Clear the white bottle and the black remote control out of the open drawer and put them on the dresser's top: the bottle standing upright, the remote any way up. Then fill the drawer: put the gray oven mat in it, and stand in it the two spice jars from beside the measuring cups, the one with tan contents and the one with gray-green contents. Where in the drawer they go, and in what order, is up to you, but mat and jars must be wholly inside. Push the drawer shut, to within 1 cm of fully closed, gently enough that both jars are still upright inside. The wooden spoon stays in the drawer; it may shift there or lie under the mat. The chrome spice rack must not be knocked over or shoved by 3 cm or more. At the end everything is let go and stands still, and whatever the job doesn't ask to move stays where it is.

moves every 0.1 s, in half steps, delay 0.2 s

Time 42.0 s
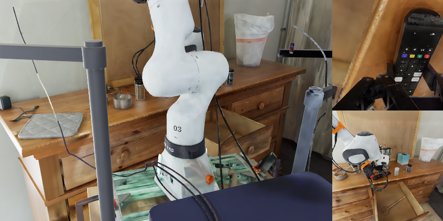C523 R533623604502593536412484545053e497494499

R498502495497500501507
R496504494
R495504496
R497502497
hold
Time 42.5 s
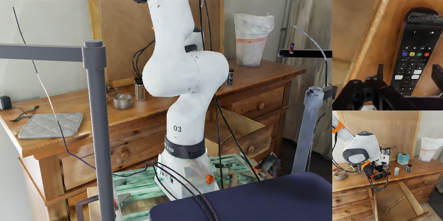C523 R533623603502593536412484545068e497494498

hold
hold
hold
R495468485500498500500
R490436472498496499500
R454416453493484497519
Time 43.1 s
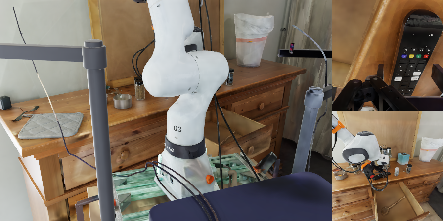C523 R533623603502594535412485545068e497492496

R418408437489470496519
R372418421483454495517
R346430412479442494508
R334436409475434492500
R332438413476432490500
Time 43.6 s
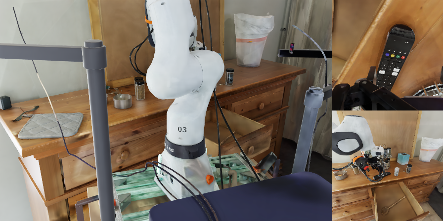C523 R520609593501596526404494526088e497484483

R335436418476430490500
R337436424477428488500
R335438434481428488500
R334440442484428487500
R328446457486428486500
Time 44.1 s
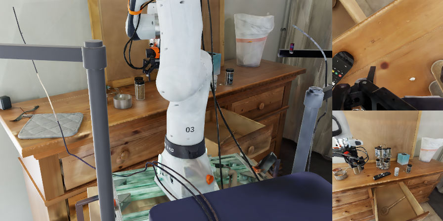C523 R488601575502600508402504480088e500477469

R322452465489424485500
R318464476494422483500
R317476483499420480500
R317492493503418477500
R314506501505418476500
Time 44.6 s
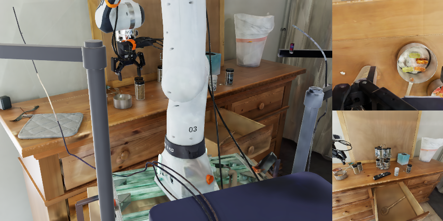C523 R456594562508600501421506438088e497476465

R311518510510416476500
R306528515514416476500
R303536518515416478500
R299540518517418479500
R296550519520422489500
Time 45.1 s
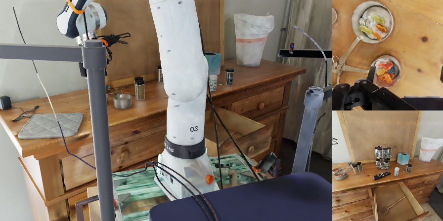C523 R423596556517598511462517409088e481482464

R294560519521424496500
R313574515523438512500
R332584510523450524500
R376592513518464525500
R415594513513476522500
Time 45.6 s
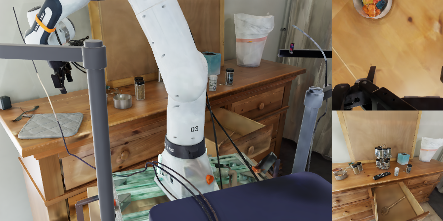C523 R391605555509595529501529404088e465492463

R448584511505486515500
R465572512502492512500
R472556510499494508500
R475546509499494508500
R476540501497494507500
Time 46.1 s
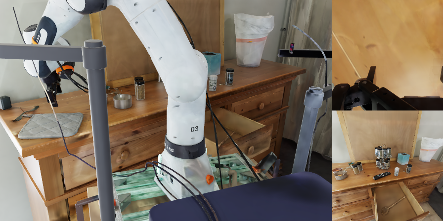C523 R384617556501594535507535407088e458498463

R476538495496494509500
R481532484496496509500
R486526475496496509500
R491522468497496507500
R492516462497496507500
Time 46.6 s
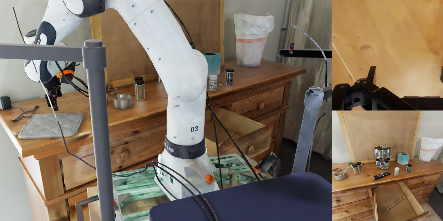C523 R384621554501594535508535407088e457499463

R495512455499498508500
R499506450499498508500
R504502448499500508500
R506498447499500508500
R506486453499500508500
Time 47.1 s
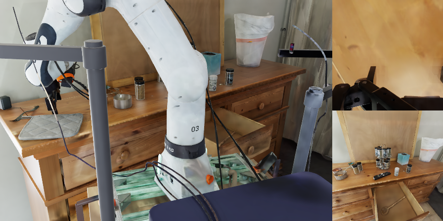C523 R385623548500594535510534407088e458498461

R505476461499500508500
R509452452501500507500
R515432441506500507500
R533430403519500507500
R548440370525500508500
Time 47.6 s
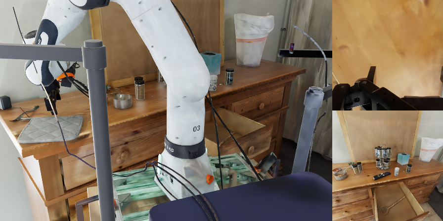C523 R387617541499593536509536407088e463492454

R541464383520500508500
R542480375520498510500
R530488409515498510500
R532482409519498512500
R523482421516498513500
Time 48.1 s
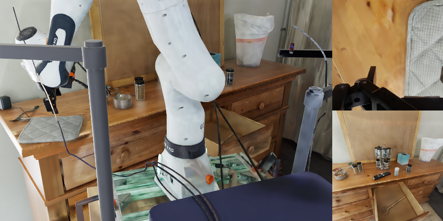C523 R396609522500586550509550414088e474484439

R526480403521496513500
R517484416517496511500
R527482390526496510500
R538482373535498510500
R550480354546498510500e595552307
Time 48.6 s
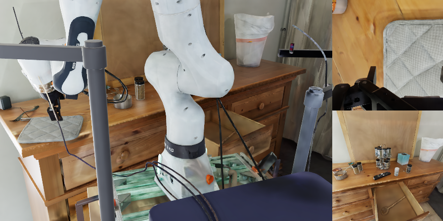C523 R405609505497580559508559420088e485481425

R548478353551498512500
R541474366555498513500
R522472397545498516500e525456603
R508482406526498517500e502458608
R490490429505502515500
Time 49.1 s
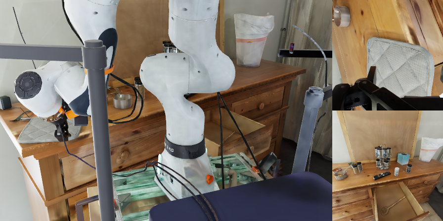C523 R419609481496558581510581443088e496481413

R479488457496504511500
R472484478494504509500
R468484487497502507500
R470484490498500506500
R469484492500500506500
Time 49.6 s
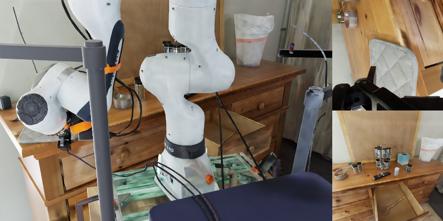C523 R422609473494556583507583445088e497477422

R473486493
R483492495
R490496498
R498500499
hold
